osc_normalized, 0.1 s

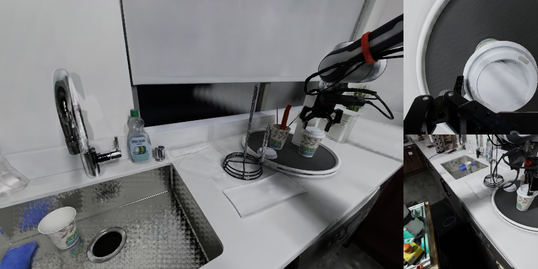R 644 -220 149, 2 -2 -100, 58 82 0, 88. Camera 230 516 406, 84 -36 -42, -37 -93 5

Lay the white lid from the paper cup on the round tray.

[0.000, 0.000, 0.000, 0.000, 0.000, 0.000, -0.94]
